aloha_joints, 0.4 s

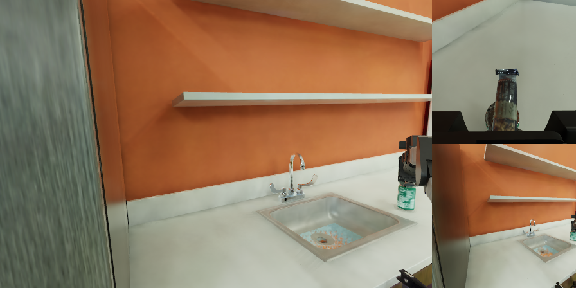R joints -57 148 133 -12 1 1, 374 -584 120, 47 -76 -45, -85 -52 -1, 30. Camera -107 444 431, 92 -36 -13, -37 -93 -4
[-0.998, 2.579, 2.320, -0.205, 0.017, 0.021, 0.41]

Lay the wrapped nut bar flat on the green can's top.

[-0.997, 2.582, 2.300, -0.194, 0.001, 0.007, 0.27]
